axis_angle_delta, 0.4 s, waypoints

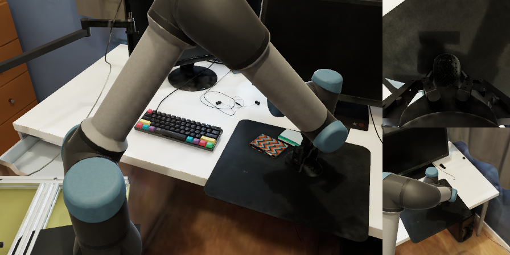R 316 -547 30, 0 1 -100, -62 79 1, 64. Camera -502 -176 785, 80 -2 -60, -2 -100 0

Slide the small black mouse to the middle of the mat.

position: -1.6 3.3 -0.4; rotation: -0.96 -0.29 -0.05 0.4; gripper: 4.9
